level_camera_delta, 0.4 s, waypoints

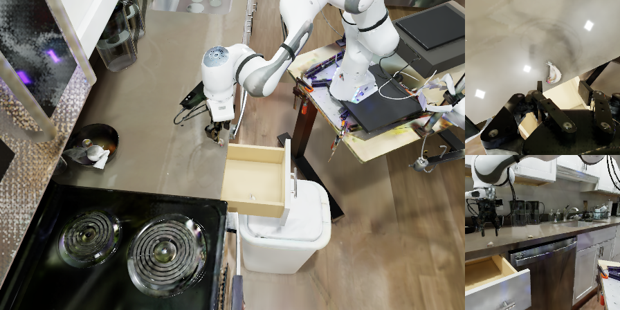R -39 943 709, 1 100 1, 56 -1 83, 60. Camera 1001, 0 84 55, 100 0 0

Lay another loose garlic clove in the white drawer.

R495547500500505501500
